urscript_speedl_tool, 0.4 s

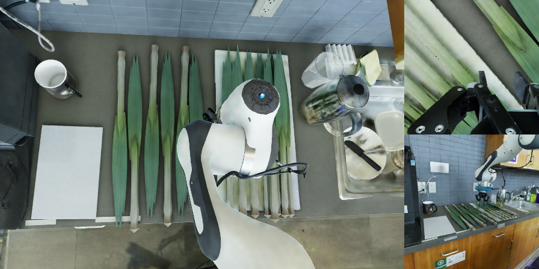R 158 787 146, -2 100 -2, -76 0 65, 39. Camera 998, 14 97 18, 99 -14 0

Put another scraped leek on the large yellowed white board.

speedl(in_tool([0.034, 0.039, 0.021, -0.01, -0.01, -0.73]), a=5)
rq_move(140)
